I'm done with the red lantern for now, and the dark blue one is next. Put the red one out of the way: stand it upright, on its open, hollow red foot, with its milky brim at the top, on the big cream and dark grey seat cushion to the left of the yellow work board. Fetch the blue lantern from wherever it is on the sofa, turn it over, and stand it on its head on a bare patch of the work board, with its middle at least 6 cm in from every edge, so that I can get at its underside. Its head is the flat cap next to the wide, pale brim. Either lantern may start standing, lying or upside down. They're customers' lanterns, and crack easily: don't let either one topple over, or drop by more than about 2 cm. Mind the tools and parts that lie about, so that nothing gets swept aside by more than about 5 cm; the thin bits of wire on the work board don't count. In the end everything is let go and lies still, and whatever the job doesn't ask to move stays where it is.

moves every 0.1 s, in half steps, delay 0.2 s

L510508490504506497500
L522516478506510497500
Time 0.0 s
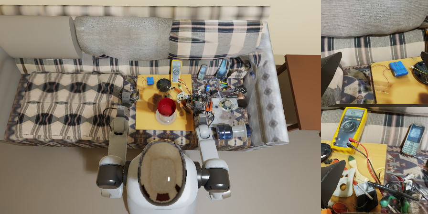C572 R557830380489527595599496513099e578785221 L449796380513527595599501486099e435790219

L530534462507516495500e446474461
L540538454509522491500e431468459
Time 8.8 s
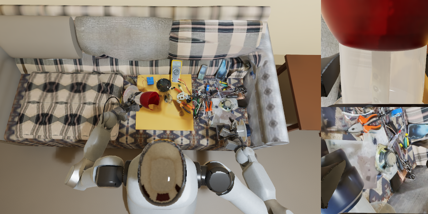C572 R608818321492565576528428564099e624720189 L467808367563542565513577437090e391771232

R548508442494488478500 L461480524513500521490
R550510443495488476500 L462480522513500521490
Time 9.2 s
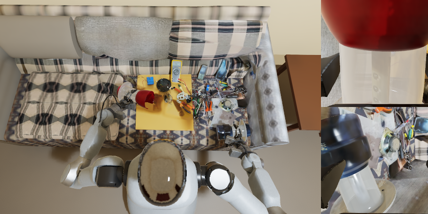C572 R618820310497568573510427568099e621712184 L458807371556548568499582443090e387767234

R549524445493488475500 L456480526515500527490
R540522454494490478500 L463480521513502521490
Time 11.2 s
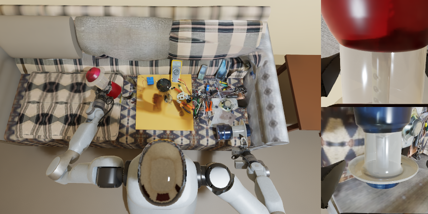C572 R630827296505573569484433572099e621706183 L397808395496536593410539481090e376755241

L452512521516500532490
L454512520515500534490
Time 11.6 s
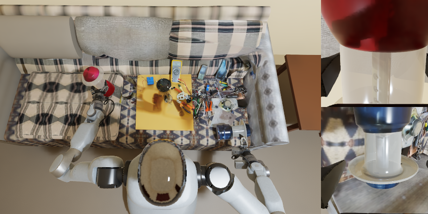C572 R630827296505573569484433572099e621706183 L387811398489524596402516485090e378758244

L481506514512500523490
L483510509511498518490
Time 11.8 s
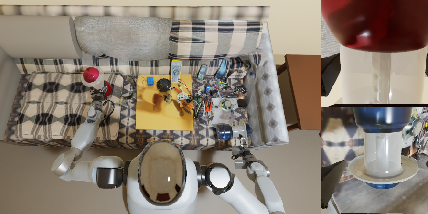C572 R630827296505573569484433572099e621706183 L385812399487520597402510485090e380759245

L488512505507498508490
L496510507
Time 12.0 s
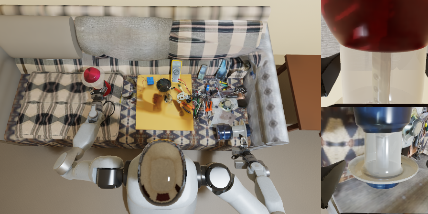C572 R630827296505573569484433572099e621706183 L383814399486516598401503485090e381761246

L499508506
L499504506503500502490
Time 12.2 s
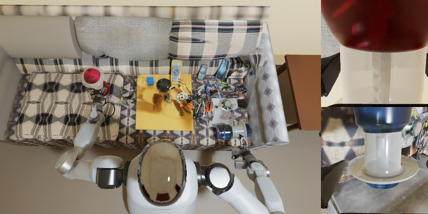C572 R630827296505573569484433572099e621706183 L383816399485516598401502485090e382762247

L502504505
L502506505
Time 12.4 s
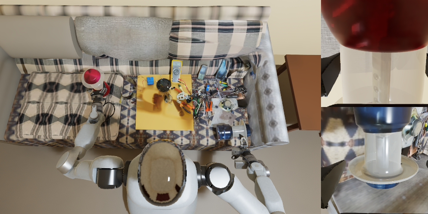C572 R630827296505573569484433572099e621706183 L382817400485515598401501485090e383763248

L502502505503500502490
L503496506
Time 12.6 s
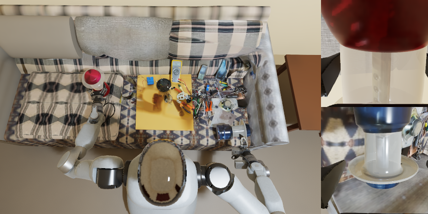C572 R630827296505573569484433572099e621706183 L382819400485515598401500485090e383764248

L504492505
L504490505
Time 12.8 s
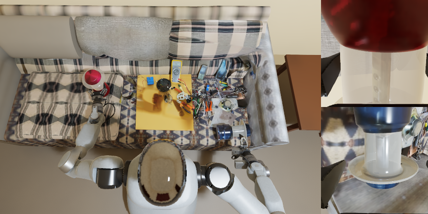C572 R630827296505573569484433572099e621706183 L382820400485515598401499485090e384764248

L504490505
L504490505
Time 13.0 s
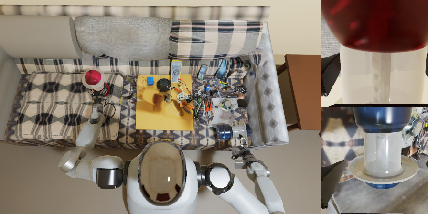C572 R630827296505573569484433572099e621706183 L382820400485514598401499485090e384764248

L504490505
L504490505
L503492504
L501494503
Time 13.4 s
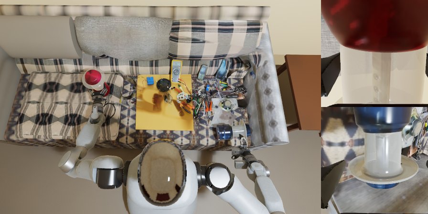C572 R630827296505573569484433572099e621706183 L382819400485514598401499485090e384764248

hold
hold
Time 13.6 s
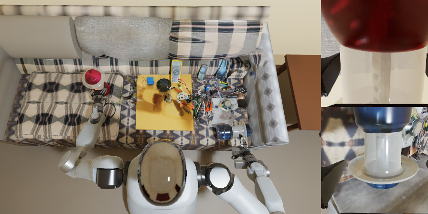C572 R630827296505573569484433572099e621706183 L382819400485514598401500485090e384764249

hold
L502506501
L502512501
L498514499
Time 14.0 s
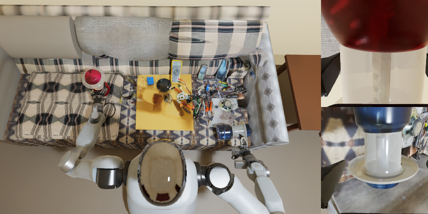C572 R630827296505573569484433572099e621706183 L382818400485513598401500485090e384765249

L497516498
L498516499
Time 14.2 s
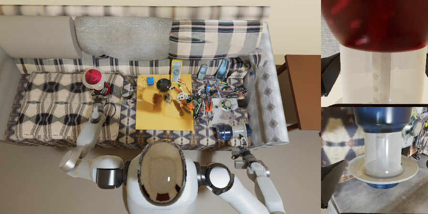C572 R630827296505573569484433572099e621706183 L383820400485513598401500485090e385765249

L499516497
L497516496
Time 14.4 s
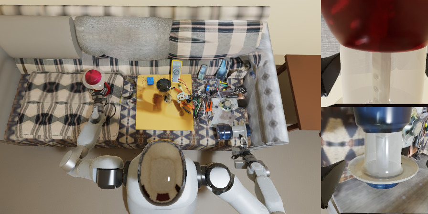C572 R630827296505573569484433572099e621706183 L382821401485513598401500485090e385766249

L497520498
L499522497
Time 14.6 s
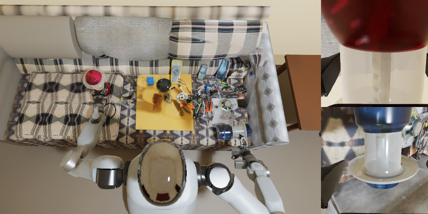C572 R630827296505573569484433572099e621706183 L382821401485512598401500485090e386766250

L498526495e514514496
L499532493e516516495
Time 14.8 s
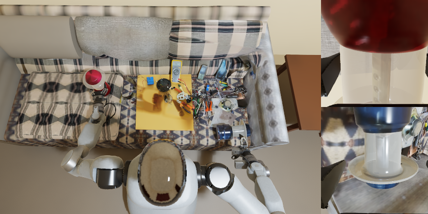C572 R630827296505573569484433572099e621706183 L382821401485511598401501485090e387767250

L499534490
L500500500500500500490
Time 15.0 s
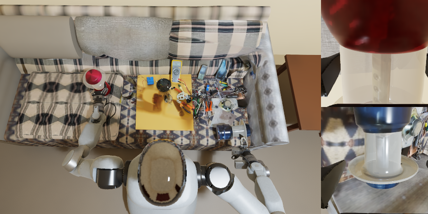C572 R630827296505573569484433572099e621706183 L382821402485510598401501485090e388768250

hold
hold
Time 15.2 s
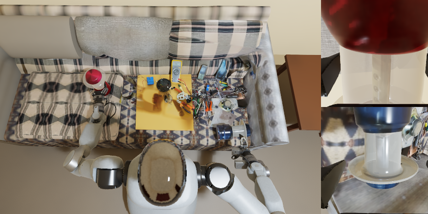C572 R630827296505573569484433572099e621706183 L382821402485510598401501485090e388769250

L498504499
L498504499
